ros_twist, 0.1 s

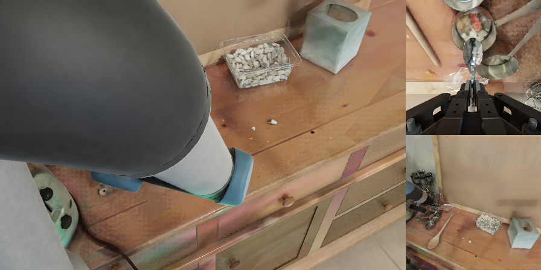R 472 -94 104, 62 6 -78, -9 100 0, 6. Camera -129 -8 711, 60 -25 -76, -40 -92 -1

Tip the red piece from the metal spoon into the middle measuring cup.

twist: {linear: {x: -0.022, y: -0.184, z: -0.031}, angular: {x: -0.10, y: 0.89, z: -0.01}}
gripper: {position: 0.000}
